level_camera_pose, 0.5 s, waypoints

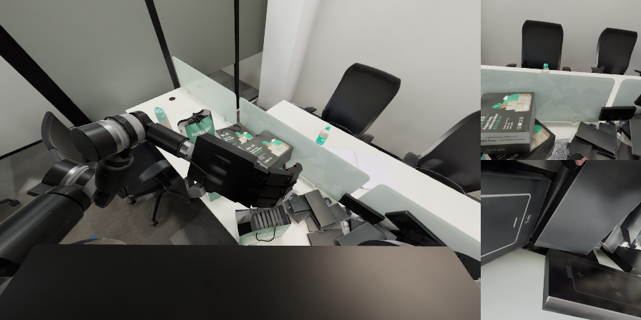R 730 762 37, -66 75 -6, -9 1 100, 102, tips -35 87 165, 25 196 216, 23 222 191, 23 241 161. L 26 405 245, 29 92 -25, -95 25 -19, 103, tips -30 -94 162, 21 -203 203, 17 -228 178, 16 -246 147. Base. Camera 947, 0 81 59, 100 0 0
R683690259434575494491501600102t500500500i500500500m500500500r500500500 L506601311529592475405525481103t500500500i500500500m500500500r500500500 B500500500

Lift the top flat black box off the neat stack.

R682694259433574494491501600102 L506601311529592475405525481102
